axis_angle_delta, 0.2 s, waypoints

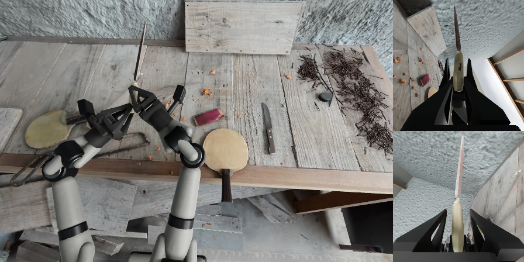R 688 -7 193, 67 71 24, 34 0 -94, 48. L 644 6 177, 67 -70 24, -34 0 94, 22. Base. Camera 334 -206 624, 48 4 -88, 5 -100 -2

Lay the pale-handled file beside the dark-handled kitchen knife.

right position: 0.3 0.5 0.2; rotation: -0.15 -0.72 0.68 0.3; gripper: 0.7
left position: 0.0 0.0 0.0; rotation: -0.51 -0.82 -0.24 0.5; gripper: 0.6
base: 0.0 0.0 0.0
